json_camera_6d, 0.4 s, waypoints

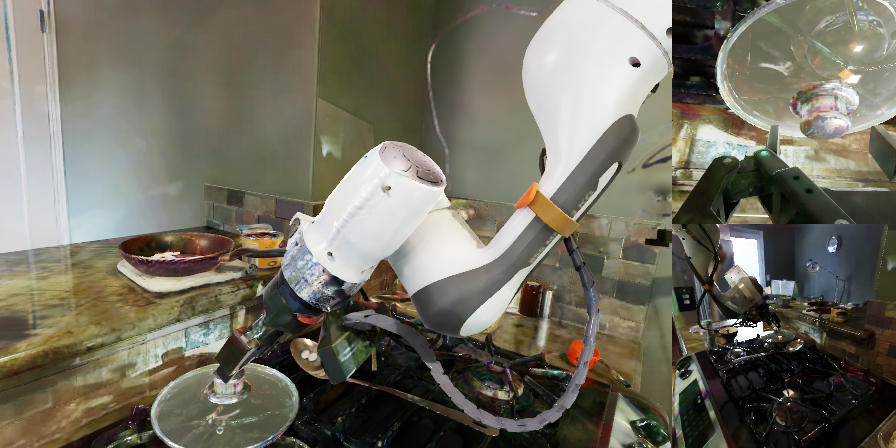R -121 181 527, -57 69 45, -49 15 -86, 68. Camera 413, 6 -98 -18
{"arm": {"position": [-0.121, 0.181, 0.527], "rotation": [0.659, 0.706, -0.258, -0.494, 0.148, -0.857], "gripper": 0.068}}

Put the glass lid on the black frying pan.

{"arm": {"position": [-0.149, 0.200, 0.540], "rotation": [0.645, 0.714, -0.273, -0.504, 0.129, -0.854], "gripper": 0.068}}
